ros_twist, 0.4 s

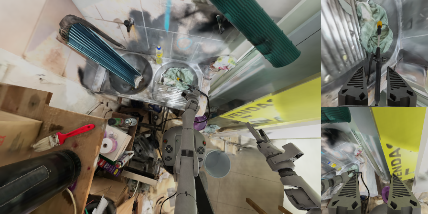R 348 -276 287, 78 -2 -63, -31 -88 -36, 119. L 656 4 22, 57 -30 -76, 69 -33 65, 82. Camera 360 295 974, 15 1 -99, 3 -100 -1

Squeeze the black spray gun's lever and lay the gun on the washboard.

right_twist: {linear: {x: 0.000, y: 0.000, z: 0.000}, angular: {x: 0.00, y: 0.00, z: 0.00}}
right_gripper: {position: 0.119}
left_twist: {linear: {x: 0.006, y: -0.007, z: -0.006}, angular: {x: 0.00, y: 0.00, z: 0.00}}
left_gripper: {position: 0.083}
